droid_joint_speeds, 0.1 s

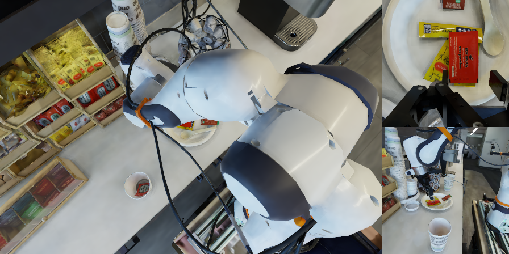R joints 1 10 0 -132 -8 127 -34, 450 -12 65, -26 -11 -96, -63 77 8, 56. Camera 176 153 882, 23 -21 -95, -68 -74 0

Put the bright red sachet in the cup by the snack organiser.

[0.01, -0.01, -0.01, 0.00, 0.00, 0.00, 0.00, 0.36]
